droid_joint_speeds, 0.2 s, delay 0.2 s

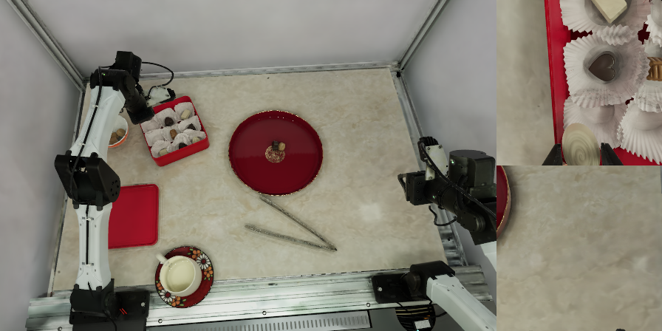R joints 5 50 51 -52 -1 0, 245 -377 207, 62 6 -78, 9 -100 -1, 44. L joints -9 149 148 -74 -1 60, 550 323 84, 25 -2 -97, -90 -38 -22, 27. Camera -10 37 927, 40 -2 -92, -6 -100 0

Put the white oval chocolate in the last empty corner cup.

[0.00, 0.00, 0.00, 0.00, 0.00, 0.00, 0.52, -0.01, -0.16, -0.38, 0.25, -0.01, -0.01, 0.74]
